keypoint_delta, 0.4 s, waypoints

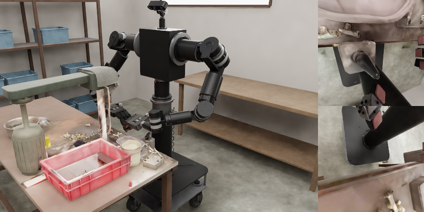R -271 898 2057, 95 29 9, -3 38 -92, 117, tips -37 84 167, 64 209 226, 56 232 198, 60 251 165. L -101 851 1834, 43 14 89, 76 -59 -27, 117, tips -32 -92 165, 50 -216 211, 37 -239 184, 38 -257 151. Base. Camera 924, 0 34 94, 100 0 0

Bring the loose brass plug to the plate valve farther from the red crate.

R506499492503500497498500497t500500499i501500500m500500500r501500500 L500500488507497495500501502t500500501i500500500m500500500r500501500 B500500500
